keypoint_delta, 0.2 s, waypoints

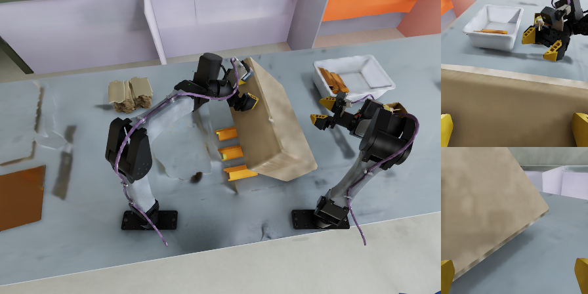R 385 739 600, -82 7 56, 57 8 82, 93. L 92 595 567, 87 38 31, 34 -2 -94, 90. Camera 879, -1 87 50, 100 1 0

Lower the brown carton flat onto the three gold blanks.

R510540502499506506511494509 L498533502497507488497515498
